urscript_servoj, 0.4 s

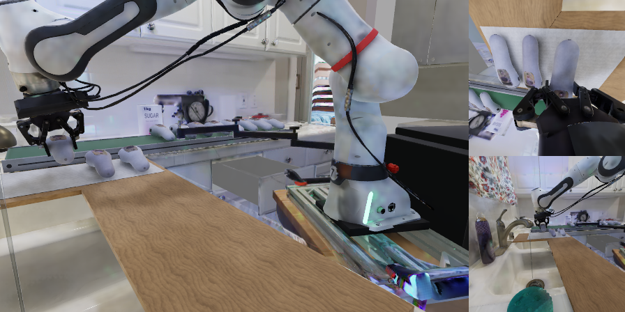R joints -8 41 -1 -77 -24 120 64, 732 -195 91, 1 -38 -93, 88 45 -17, 59. Camera 400 591 237, -16 -96 -22, -99 17 0
servoj([-0.1413, 0.7196, -0.0149, -1.3374, -0.4221, 2.0883, 1.1186])
rq_move(83)

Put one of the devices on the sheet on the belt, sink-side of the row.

servoj([-0.2425, 0.5931, -0.0142, -1.4904, -0.4021, 2.1960, 1.0461])
rq_move(199)
